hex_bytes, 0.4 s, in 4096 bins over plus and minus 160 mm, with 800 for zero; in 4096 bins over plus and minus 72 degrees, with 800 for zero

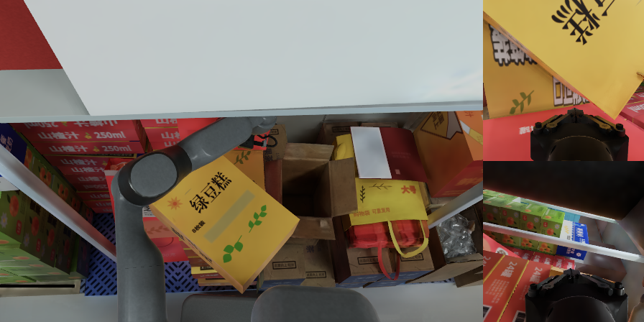R 72 1195 122, -90 -2 43, -9 -97 -22, 0. L -58 1134 596, -39 91 13, -92 -40 -1, 0. Camera 1077, 2 90 43, 100 -2 0

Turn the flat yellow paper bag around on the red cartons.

7D78969077FA7B581FFFF800800800800800800FFF
